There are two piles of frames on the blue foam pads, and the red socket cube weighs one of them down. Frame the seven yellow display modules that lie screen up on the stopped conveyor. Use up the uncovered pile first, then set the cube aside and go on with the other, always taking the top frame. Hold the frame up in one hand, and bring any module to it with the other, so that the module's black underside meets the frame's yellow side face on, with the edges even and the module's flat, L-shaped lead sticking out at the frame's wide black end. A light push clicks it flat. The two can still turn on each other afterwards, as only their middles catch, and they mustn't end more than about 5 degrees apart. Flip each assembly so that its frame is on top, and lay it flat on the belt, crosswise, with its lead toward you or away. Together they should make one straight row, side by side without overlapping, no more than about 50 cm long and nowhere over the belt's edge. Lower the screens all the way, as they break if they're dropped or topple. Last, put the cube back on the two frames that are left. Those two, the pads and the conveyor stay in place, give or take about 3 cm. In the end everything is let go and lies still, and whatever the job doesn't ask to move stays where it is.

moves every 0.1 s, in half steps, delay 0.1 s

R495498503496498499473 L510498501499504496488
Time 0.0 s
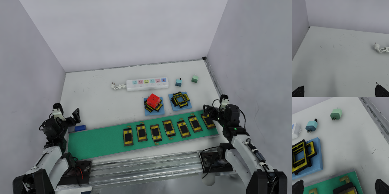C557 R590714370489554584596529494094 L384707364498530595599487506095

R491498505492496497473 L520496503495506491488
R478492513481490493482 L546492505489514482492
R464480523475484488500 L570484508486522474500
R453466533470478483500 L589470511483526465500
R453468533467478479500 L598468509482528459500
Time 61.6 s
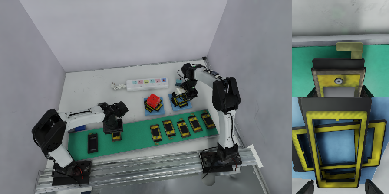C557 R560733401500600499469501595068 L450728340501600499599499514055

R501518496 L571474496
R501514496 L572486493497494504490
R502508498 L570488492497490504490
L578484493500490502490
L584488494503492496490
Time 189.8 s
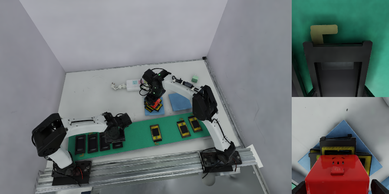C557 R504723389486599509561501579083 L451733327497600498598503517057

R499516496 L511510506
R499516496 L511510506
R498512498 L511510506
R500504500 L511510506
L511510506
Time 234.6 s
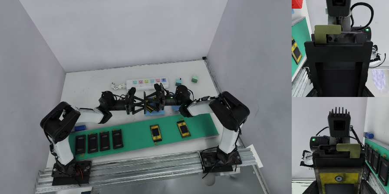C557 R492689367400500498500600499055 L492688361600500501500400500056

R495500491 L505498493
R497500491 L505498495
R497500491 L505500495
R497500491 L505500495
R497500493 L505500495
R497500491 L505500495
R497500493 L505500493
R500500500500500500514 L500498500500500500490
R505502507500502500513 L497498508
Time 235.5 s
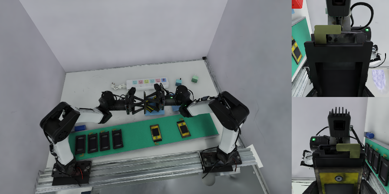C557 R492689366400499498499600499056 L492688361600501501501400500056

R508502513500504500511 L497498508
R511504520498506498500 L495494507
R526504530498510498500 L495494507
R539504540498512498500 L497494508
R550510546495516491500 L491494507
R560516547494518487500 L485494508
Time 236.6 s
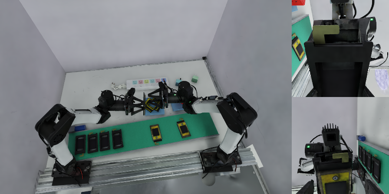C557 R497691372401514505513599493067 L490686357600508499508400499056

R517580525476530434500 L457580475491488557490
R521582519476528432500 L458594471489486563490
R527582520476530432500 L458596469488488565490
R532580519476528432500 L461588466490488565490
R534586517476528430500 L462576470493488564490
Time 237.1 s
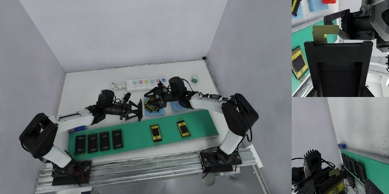C557 R494698375411543513540589480067 L484696351592540504540408504056

R536596515472528427500 L459568474495488562490
R540604514471528425500 L457564473495488562490
R545606511471528425500 L455566475495488562490
R549600507471528425500 L453564475495488564490
R552594506471530425500 L453562475495488562490
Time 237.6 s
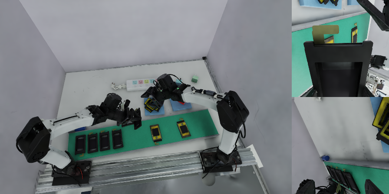C557 R492706378428567516560573467067 L481704344575566505566425507056

R554590504471530425500 L451562475495486562490
R558588503471530425500 L451566475495486564490
R563586501471530425500 L449574474492484566490
R567584500469530423500 L449578476492482568490
R569578498469528423500 L445576476492480568490
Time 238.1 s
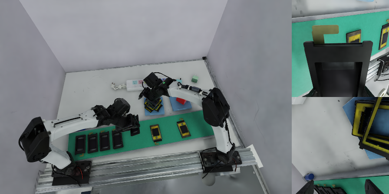C557 R489715380453587513574548453067 L477711337550587506586450507056

R574562493475524436500 L449560486492482551490
R581556486477522438500 L453554489493482547490
R584548480479520440500 L455550493495482544490
R572538489482518445500 L461548492496484542490
R571536488485514453500 L467542493495486534490
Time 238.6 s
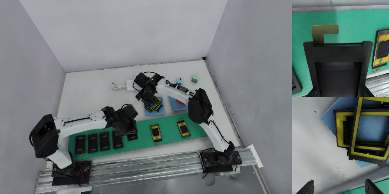C557 R489722382475596508577525442067 L474718333526596505596474511056

R578536481484512455500 L466538499496486528490
R577528483486510459500 L469536503496486524490
R568520490489510464500 L471538504496488524490
R564520491489508466500 L476540500494488523490
R567520488489508466500 L475534502495490521490
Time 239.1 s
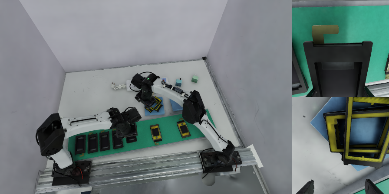C557 R490725382484599505577515438067 L472721331515599505598484513056

R564520489491506468500 L477532503495490518490
R565518487492506471500 L477532505495490518490
R562514489492506473500 L477530505496490516490
R560514491494506475500 L477528505498490516490
R558512490493504477500 L477524505498490514490
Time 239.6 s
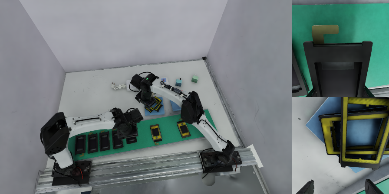C557 R492726381489599504577511437067 L472724331511599503598488514056

R548512493493504481500 L479520505498490512490
R540510492492502485500 L479520503498490512490
R525504494493502491500 L479520503498492512490
R516502498497502495500 L479518503498492512490
R508502501 L483514504497494508490
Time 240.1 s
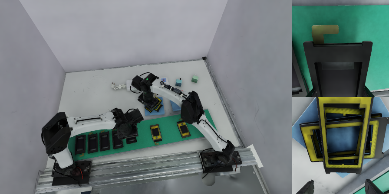C557 R497727380498600501577503436067 L471725331509599504598490516056

R502502502 L488508502497496504490
L494502501
R496498501
R496498501
R496498501
R496498501
R496498501
R496498499
R496498499
R496498499
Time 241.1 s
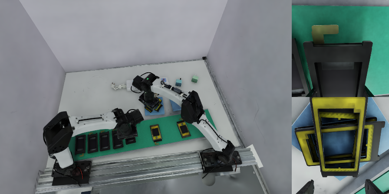C557 R498728380499600500577501436067 L470726332507600503598493517056

R496494501
R496494501
R496494501
R496494501
R496494501
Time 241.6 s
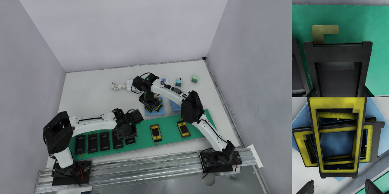C557 R498729380499600500577501436067 L470726331506600503598493517056

R498494500
R498494500
R498500500 L500504500500500502490
R500506502 L500510500
R502516502 L498520498497500508490
R502522500 L498528498497500510490
R502518502 L497530495495500509490
R497510506 L500530498495500509490
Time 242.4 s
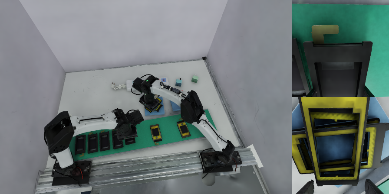C557 R499733379500600499577499436067 L469728331505600502598495517056

R495502507 L502524498497500508490
R495500507 L504522501497500506490
R497500506 L504522501497500506490
R497496506 L506522501497500506490
R497496506 L508518501
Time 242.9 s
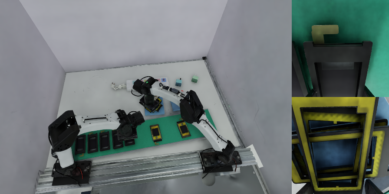C557 R499735379500600500577500436067 L468732330500600500598500517056

R497496506 L510516503
R497496506 L512512504
R497496506 L512510504
R497496506 L512510504
R497496504 L512508504
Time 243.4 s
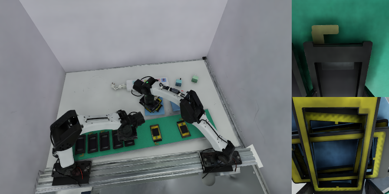C557 R499736379499600500577501436067 L468733330499600499598501517056

R500496502 L512508504
R502494498 L510508503
R504494499 L510508503
R504494499 L508508501
R503496496 L508508503
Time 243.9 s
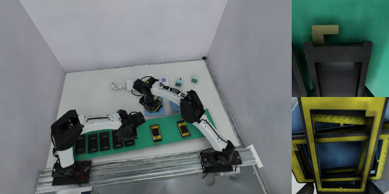C557 R498735380498600501576502436067 L468733330498600498598502518056

R503498496 L508510503
R503502496 L508510503
R501502496 L508510503
L508510503
L508508503
L508508503
L508508503
L507508505
R500502498498500498474 L504504503500500500490
R500502498498500498474 L500500500
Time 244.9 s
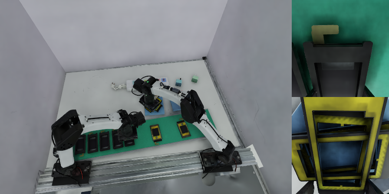C557 R498735380498600501576503435063 L468733330497600498598503518056

R500500498498500500483 L500500500500500500514
R498500502500500500485 L500500498500500500507
R498502502500500500485 L500500498500500500505
R498500502500500500485 L500496498
L498492498
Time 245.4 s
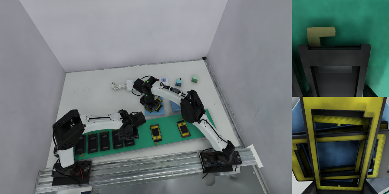C557 R499735380498600501576502435057 L468734331498600498598503518063

R498504502 L498492498
R500506502 L498492498
R500504500 L498488500502500498500
R500498500502500500490 L498482500503500496500
R500486500 L498470500503500494500
R500474500502500502490 L498456500505500491500
R502460502 L498442500505500491500
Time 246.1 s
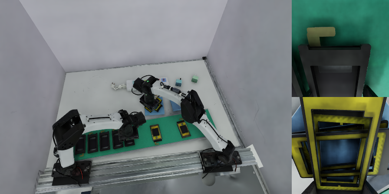C557 R498733380498600501576502435057 L469733331498600498598502518063

R500446502 L498436498505500493500
R498440500505498509490 L496436499
R501442496504496511490 L496438501501500496500
R504448488507492519490 L498438512502500486520
R500442488511488532490 L499438518504502476520
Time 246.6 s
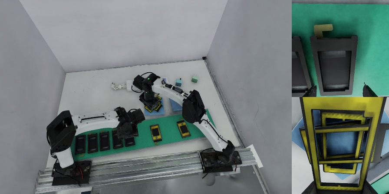C557 R498727380496600502577504436057 L469725331502600500598498518066

R496440487518484545490 L503438531506502460514
R482436497524482558490 L508444542507504451500
R473438506529482563490 L512454544508506445500
R466444509531480565490 L521456548511510441500
R462446509530478567490 L531454549511512439500
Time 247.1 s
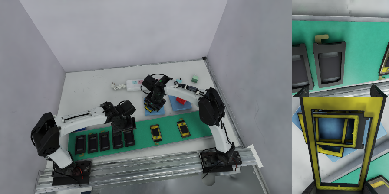C557 R502719374476597505578523442057 L468716337523597503595477521082

R463446505530478567490 L535448550514512435500
R463440505530478567490 L539444550516512434500
R465434505530478569490 L537442550516512432500
R463430503532476569490 L539436550518512432500
R465430501532476569490 L539432552519512430500
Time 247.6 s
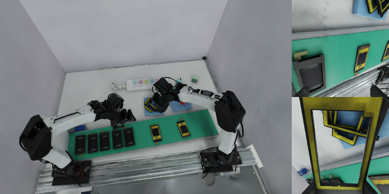C557 R501715371446584511572552453057 L470711347553585507583447520082

R468428497532476569490 L539428550521514428500
R468424495534476570490 L539426550523514429500
R471420494534474570490 L537422550523514427500
R473414492536474570490 L537418550523512427500
R475412490536474572490 L535420550523512427500
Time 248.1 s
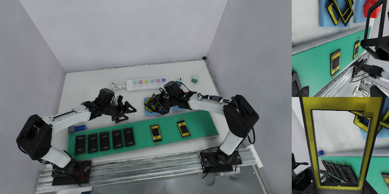C557 R500709368422562512555576466057 L473705357579561511559421515082

R478410487536474572490 L533426549521510430500
R482408483536476572490 L529428547519510430500
R485404482536476572490 L525424546521510430500
R487404478536476572490 L524422542522510433500
R489408476534476570490 L523420538524510435500
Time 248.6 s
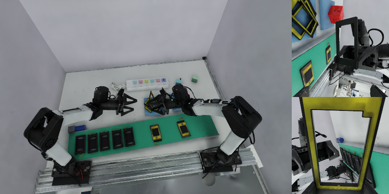C557 R498701366405531508529594481057 L478698367595528514527404510082

R483428477528480557490 L525426522522510449500
R483446477522484544490 L523434509520510461500
R483452479519486535490 L522436503518508472500
R487460480518490529490 L522440501519506479500
R485472480515492522490 L520454501517504484500
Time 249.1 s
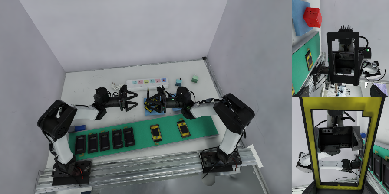C557 R494693365400506503506599492057 L481693373599506513505400507082

R481476477512492516490 L519466497514504488500
R479478479510494514490 L521476497511504492500
R480480483510494512490 L518478499511502492500
R486480488510496512490 L514476500511502492500
R489480492510498512490 L510478499511500494500
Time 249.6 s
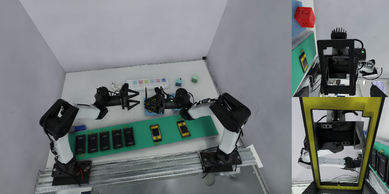C557 R492692363400503500503600493057 L484691373599503512502400505082

R493476493510498512490 L508478499511500494500
R493476493510498512490 L506478499511500494500
R493478493508498511490 L506478499511502494500
R493480495509498509490 L506478499511500494500
R494482497507500507490 L504484501509500495500
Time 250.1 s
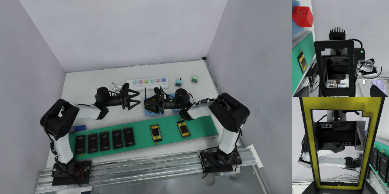C557 R491691363400501499501600495057 L484690373599501511501400503082

R498484500507500507490 L502494500
R500488500505500505490
R500492500
hold
hold
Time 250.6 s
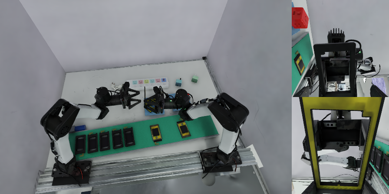C557 R491689362400497499497600498057 L485688372599499511499400500082

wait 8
R499504496 L503502496498502502500
R495504491498498498490 L505502491496502501500
R492502485500496500490 L510504485494504501500
R490502482 L515504480492506501500
R492502487500496500490 L513504480492506501500
R494502487 L513504482492506501500
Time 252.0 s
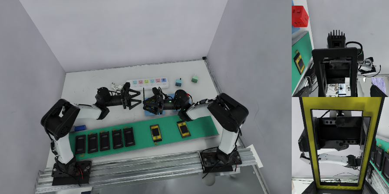C557 R489689360400498496498600498057 L486688371600499509499400501082

R496500489500498500490 L513504484494504501500
R496502489 L513504484496504501500
R495502491 L513504484496504501500
R495500491500498500490 L512504486
R499500496 L508504489
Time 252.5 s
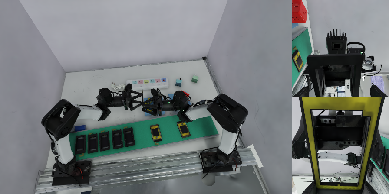C557 R488689357400498494498600498057 L488688369600499507499400502082

L505502491
L503502492
L501502494
L501502494
L501502494
L501502494
L501500494
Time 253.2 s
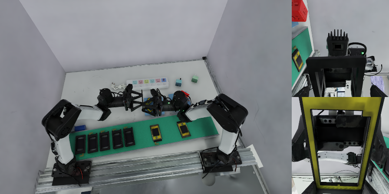C557 R488689357400498494498600498057 L489689369600499507499400503082

L501500496
hold
hold
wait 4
L498498498500500500460
L498498498500500500460
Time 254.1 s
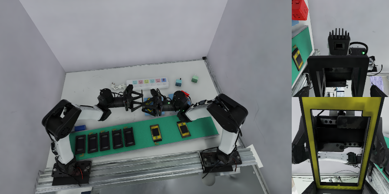C557 R488689357400498494498600498057 L489689368600500507500400504070

L498498498500500500472
L498498498500500500486
L498498498500500500486
L498498498500500500486
hold
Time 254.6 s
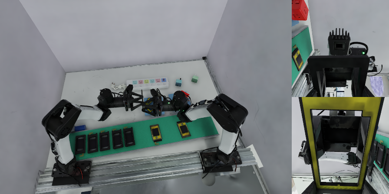C557 R488689357400498494498600498057 L489689368600500507500400504056

hold
hold
hold
R500502502500500500515
R500502502500500500515
R500502502500500500513
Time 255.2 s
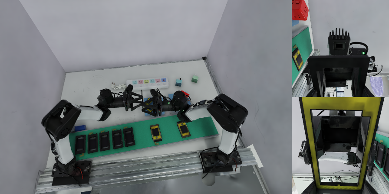C557 R488689357400498493498600498064 L489689368600500507500400504056

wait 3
R506502503
R511502506
R527504510500498498500 L488498502
R543506512501496496500 L473498502
R545512507502496488500 L446498498
R544520492503494480500 L420496494
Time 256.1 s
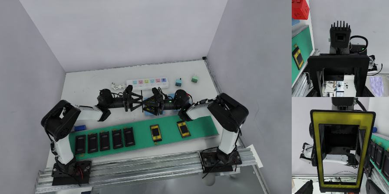C557 R491690361400498495498600498070 L488689368600501507500400505056

R534518479503492478500 L420494496
R526524472504492470507 L418490492505504497490
R523540471504492462507 L421492486505506497490
R520548475500494462500 L430498481505508497490
R518550474503494456500 L440496485505506497490
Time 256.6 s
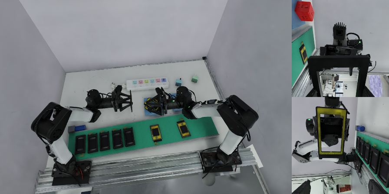C557 R495693359401512494512599501077 L472689368600500510500400506056

R513548478505496450500 L454496485505508497490
R513546478508496445500 L472496486504508499490
R515548470509494443500 L484496487504506499490
R518556462507494438500 L493498491
R524562461505494436500 L497500493
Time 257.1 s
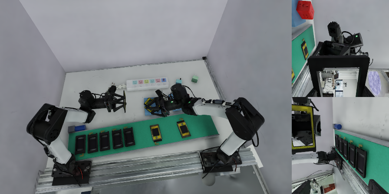C557 R497701358408539494539592504077 L465688367600499508499400505056

R526562463505494436500 L497502495
R527556466507494436500 L496504497
R527560468507494436500 L496504497
R529568468506496434500 L496504499
R533574469504496432500 L498504502
